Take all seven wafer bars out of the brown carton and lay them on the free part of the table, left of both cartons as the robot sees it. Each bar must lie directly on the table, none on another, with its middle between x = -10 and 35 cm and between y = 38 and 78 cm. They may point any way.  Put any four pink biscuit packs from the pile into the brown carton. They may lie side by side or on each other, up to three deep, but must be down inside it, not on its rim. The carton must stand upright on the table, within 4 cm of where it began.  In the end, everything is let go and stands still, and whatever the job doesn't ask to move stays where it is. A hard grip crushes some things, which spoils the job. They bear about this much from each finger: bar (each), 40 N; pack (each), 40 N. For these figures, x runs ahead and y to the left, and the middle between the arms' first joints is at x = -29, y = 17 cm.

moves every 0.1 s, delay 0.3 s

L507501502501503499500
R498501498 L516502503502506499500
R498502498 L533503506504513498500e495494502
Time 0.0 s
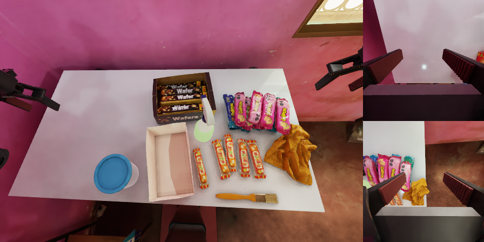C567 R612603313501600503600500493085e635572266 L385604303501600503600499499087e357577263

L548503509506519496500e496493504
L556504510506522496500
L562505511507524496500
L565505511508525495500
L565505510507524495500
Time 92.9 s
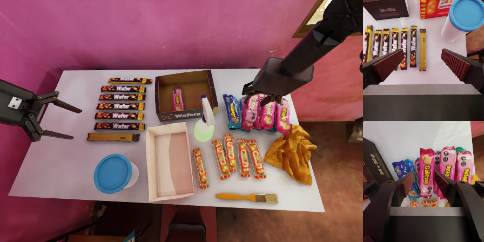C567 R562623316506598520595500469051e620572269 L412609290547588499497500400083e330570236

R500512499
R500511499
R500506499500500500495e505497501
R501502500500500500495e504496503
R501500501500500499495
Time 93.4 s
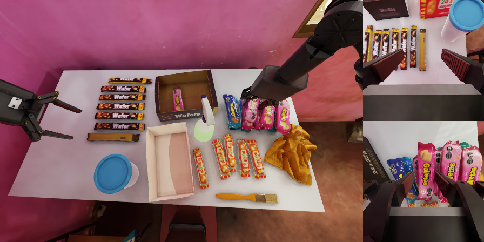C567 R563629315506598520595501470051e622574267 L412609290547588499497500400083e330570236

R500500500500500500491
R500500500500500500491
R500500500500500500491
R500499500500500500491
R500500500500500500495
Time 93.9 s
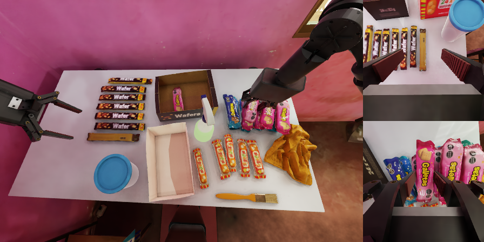C567 R563630315506598520595500469042e623574267 L412609290547588499497500400083e330570236

R500500500500500500491
R500500500500500500495
R500500500500500500495
R500500500500500500495
R500500500500500500506
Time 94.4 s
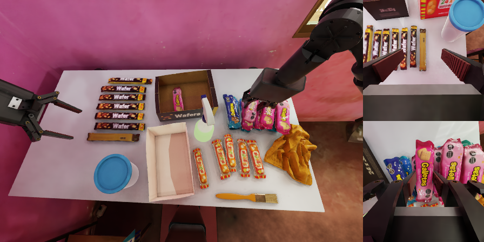C567 R563630315506598520595500469038e623574267 L412609290547588499497500400083e330570236

hold
hold
R500494500
R500487500
R497476502
R494467504500499500500
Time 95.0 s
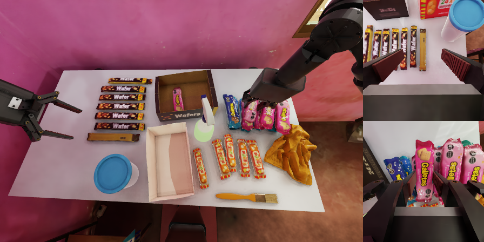C567 R563630315507598520595500469038e623573268 L412609290547588499497500400083e330570236

R481470509501496500500
R471477513501494499500
R457488518500492499500
R448496522500490499500
R443500519500489498500
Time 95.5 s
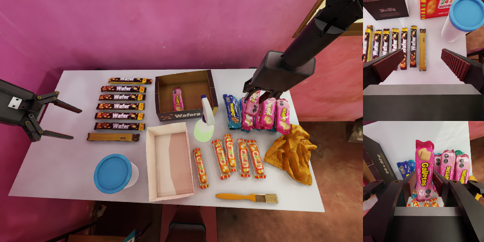C567 R558618317506598520596499473038e616568274 L412609290547588499497500400083e330570236

R442500516500489498500
R441500512500488498500
R441500510500488498500
R445500507500490499500
R450500504500491499500
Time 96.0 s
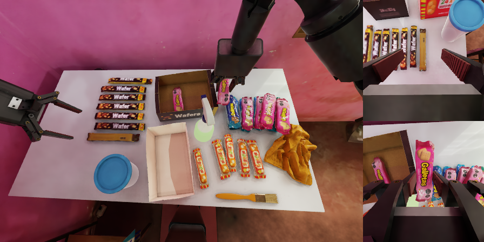C567 R532617327506598520600496492038e594559280 L412609290547588499497500400083e330570236

R466500502500494499500
R479499501500496499500
R490499500
R497499500
hold
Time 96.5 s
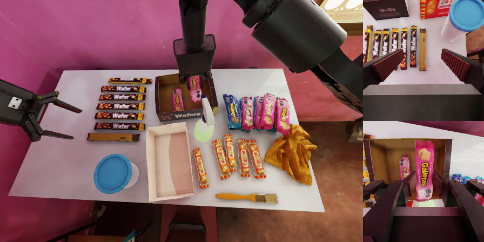C567 R508617331504598521599494509038e574551280 L412609290547588499497500400083e330570236

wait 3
R499506502
R498511504
R499524502
R500535500
R501540499
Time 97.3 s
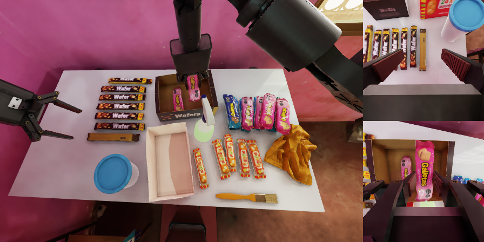C567 R507618332505598521599493510038e572550279 L412609290547588499497500400083e330570236

R501539499
R501530499
R500521499
R500515499
R500511499
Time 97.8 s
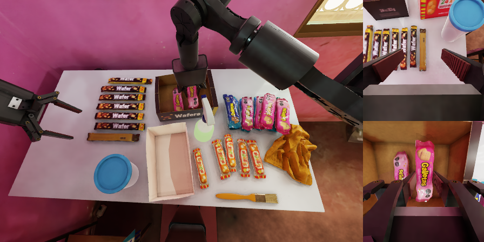C567 R506633333504598522599493510038e572555277 L412609290547588499497500400083e330570236

R500506500500501500514
R501502500500501500512
R501500500500500500509
hold
hold
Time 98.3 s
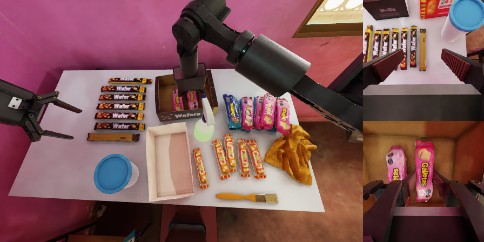C567 R506641333505598521599493510043e572557275 L412609290547588499497500400083e330570236

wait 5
R500493500
R500486500
R499468500
R499452501
R499442502
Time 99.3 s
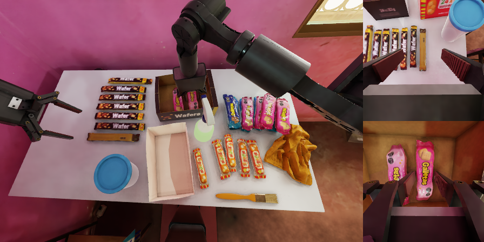C567 R506640332505598521599493510047e572558275 L412609290547588499497500400083e330570236

R499437501
R515451497500503501500
R531467493500506502500
R548485489501508502505
R559496486501509501505
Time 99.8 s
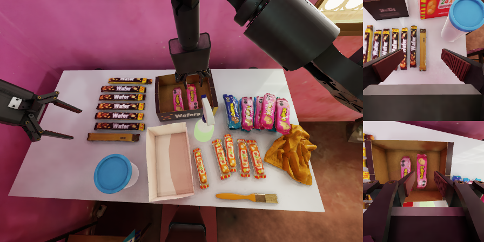C567 R507614332505598521599493509047e573549280 L412609290547588499497500400083e330570236

R563500485500509501505e548529497
R563500485500510502500e547527494
R563501484500511502505
R563500485500510501505
R563500485500510501506
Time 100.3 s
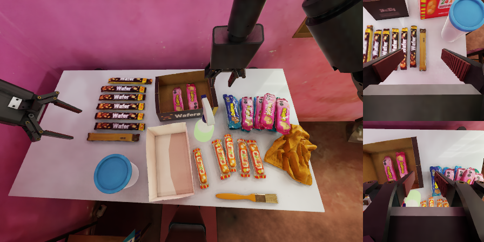C567 R534607324505598521600496493049e593557281 L412609290547588499497500400083e330570236

R563500484500510501505
R554507486500509501505
R544514489500507501500
R526527494500504501500
R512537497e525511481
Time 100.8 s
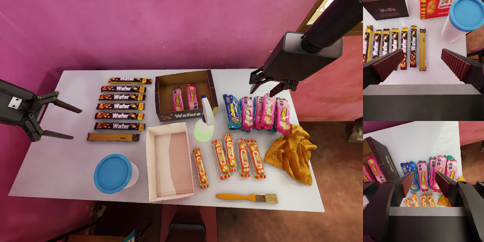C567 R565607314506598520597499474053e617567275 L412609290547588499497500400083e330570236

R505530498e517506487
R504521499
R501511499
R501504499
hold
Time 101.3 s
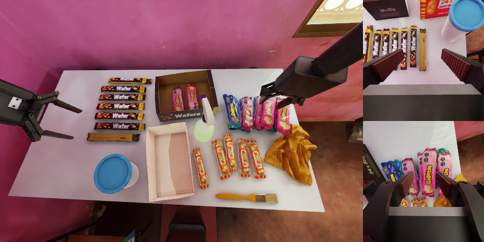C567 R574620312505598520595501469054e631572266 L412609290547588499497500400083e330570236

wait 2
R496502504
R492504509
R492507509
R492508508
R495508504
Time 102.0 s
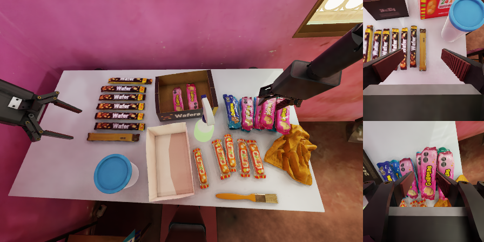C567 R574623313506598519595500469054e631573265 L412609290547588499497500400083e330570236

R498508501e504496501
R496505501e502495504
R493501502
R490499503
R490500503
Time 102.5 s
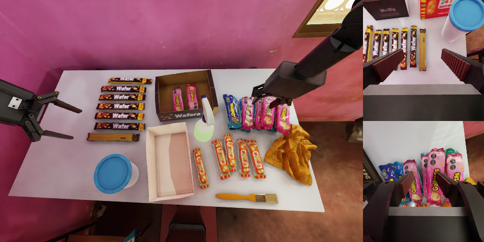C567 R571627316506598520595500469055e629573266 L412609290547588499497500400083e330570236

R494495501
R498490500
R508492495e511493502
R518496489e522494497
R519498490
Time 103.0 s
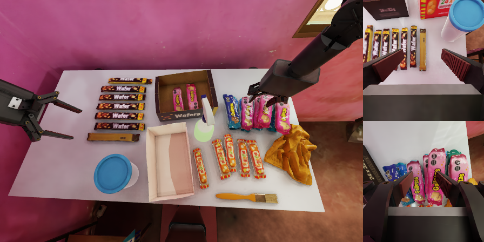C567 R569626317507598520595500469055e628572268 L412609290547588499497500400083e330570236

R515500491
R507501495
R502501499
hold
hold
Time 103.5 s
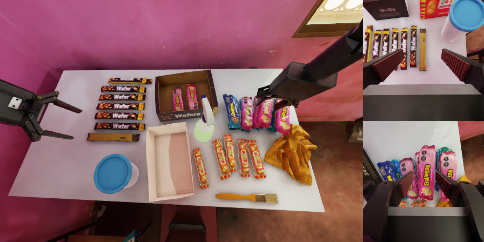C567 R574624312506598520595500469055e634570266 L412609290547588499497500400083e330570236

R501503501
R501507501
R501510501
R501512500
R500511499
R500510499e506496500
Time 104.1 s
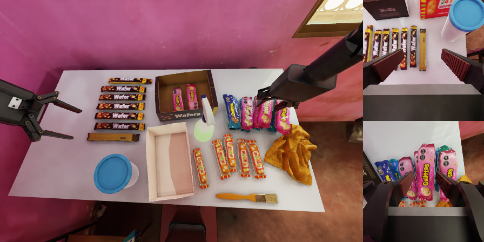C567 R574626312506598520595501469055e635571265 L412609290547588499497500400083e330570236

R501506500500500499495e505495502
R502502501500500499495
R500500501500500500495
R500499501500500500491
R500500500500500500491
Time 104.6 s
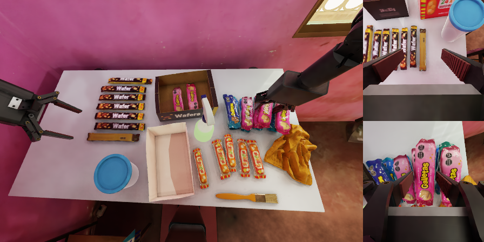C567 R575631312507598520595500469054e637571264 L412609290547588499497500400083e330570236

R500500500500500500491
R500500500500500500491
R499500500500500500495
R500500500500500500491
R500500500500500500495
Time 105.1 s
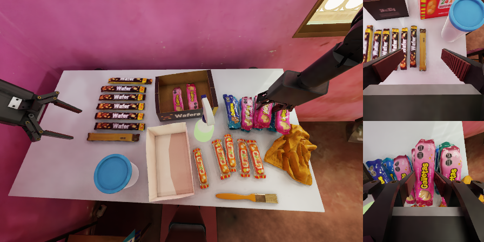C567 R575631312507598520595500469043e637571264 L412609290547588499497500400083e330570236

R500500500500500500495
R500500500500500500495
R500500500500500500506
hold
hold
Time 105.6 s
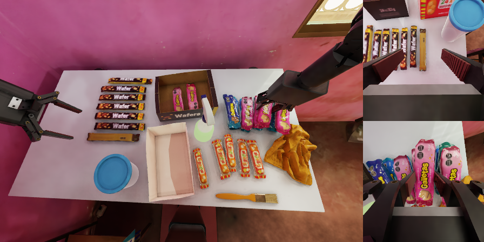C567 R575631312507598520595500469043e636570265 L412609290547588499497500400083e330570236

R500492500
R500484500
R496473502501497500500
R492464504501494500500
R476469509501483500500
R462479514501473500500
R449490517500465500500e480480521
R440497519500459500500e476481519
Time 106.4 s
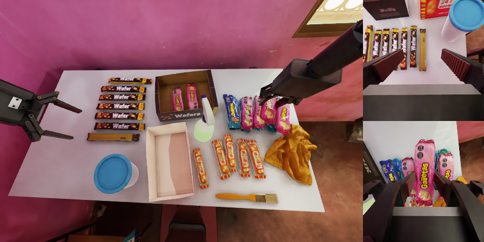C567 R572619313506598520597499477043e633566270 L412609290547588499497500400083e330570236

R438500520501458500500
R438501520501458500500
R437500520500458500500
R437499520500459500500
R437500519500459500500
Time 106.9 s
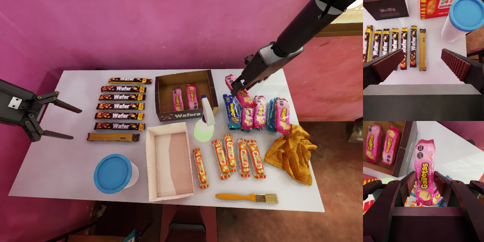C567 R545616324491598520587497549043e621557280 L412609290547588499497500400083e330570236

R437500519500458500500
R441499517500463500500
R446499515500467500500
R462499509500478500500
R476498504499489500500
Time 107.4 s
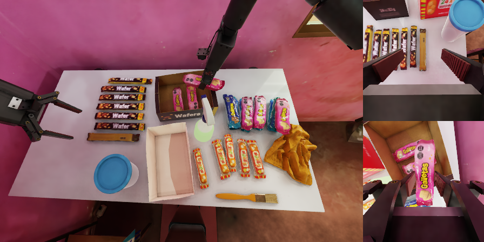C567 R513617335481598508522496598043e598547287 L412609290547588499497500400083e330570236

R489499502499494500500
R497500501
hold
hold
hold
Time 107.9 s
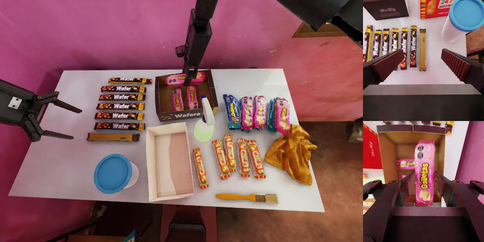C567 R500617339479598500490498600043e579537286 L412609290547588499497500400083e330570236

R500506500
R500513500500501500500
R500526499
R500537499
R501533498
R500524498
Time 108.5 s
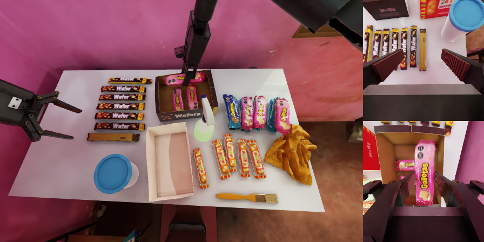C567 R499620340479598501491497600043e578538286 L412609290547588499497500400083e330570236

R500516500
R500512500
R501507499500500500514
R500502499500500500512
R500501500500500500509
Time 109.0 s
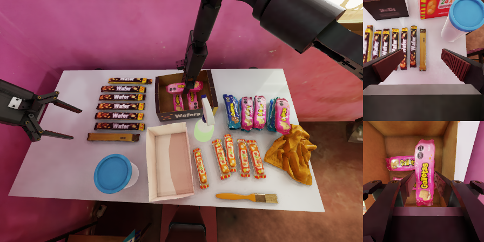C567 R498632340478598501491497600043e577543284 L412609290547588499497500400083e330570236

hold
hold
hold
hold
hold
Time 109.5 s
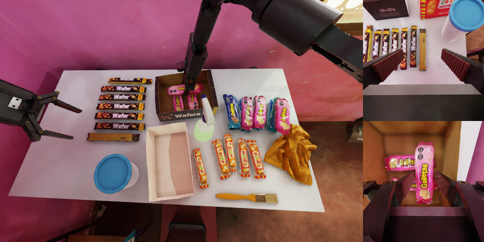C567 R498634339478598501491497600052e577543284 L412609290547588499497500400083e330570236

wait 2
R501492500
R500484500
R499466500
R500450501
R507446500501504500500
R513448497501508500500
R535470490500519500500
R553490484500530500500
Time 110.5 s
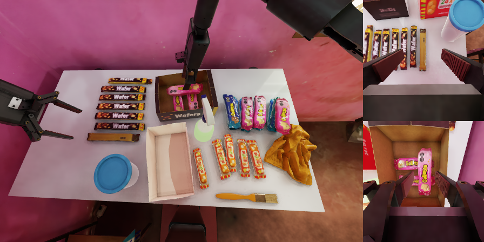C567 R500619339480598501493497600052e580540286 L412609290547588499497500400083e330570236

R564500481501531500500
R566502480500532500500e558532491
R565501480500533500505e551529487
R564501480500534500505
R565501480500534500506
